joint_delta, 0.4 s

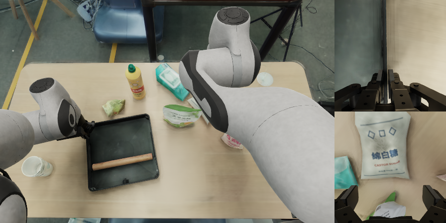R joints 14 21 -5 -104 -1 125 12, 633 -156 208, 1 -5 -100, -74 -68 3, 80. L joints -3 20 14 -134 -10 143 138, 462 339 43, -16 -5 -99, -27 96 0, 6. Camera 246 -32 893, 38 5 -93, 8 -100 -2

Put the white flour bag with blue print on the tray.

R460586511544535541440499 L500500500500500500500494
